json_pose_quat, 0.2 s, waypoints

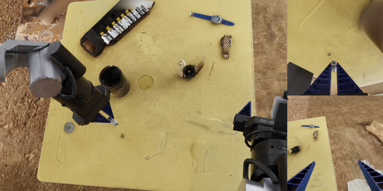R 440 -203 166, 80 16 -57, 18 -98 -2, 103. L 278 202 77, -7 -24 -97, 96 -28 0, 13. Camera 209 -135 857, 20 32 -93, 40 -89 -22
{"right": {"position": [0.440, -0.203, 0.166], "rotation": [0.050, -0.884, -0.075, -0.459], "gripper": 0.103}, "left": {"position": [0.278, 0.202, 0.077], "rotation": [0.076, 0.792, 0.597, -0.101], "gripper": 0.013}}

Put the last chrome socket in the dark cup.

{"left": {"position": [0.316, 0.219, 0.115], "rotation": [0.055, 0.819, 0.567, -0.065], "gripper": 0.000}}
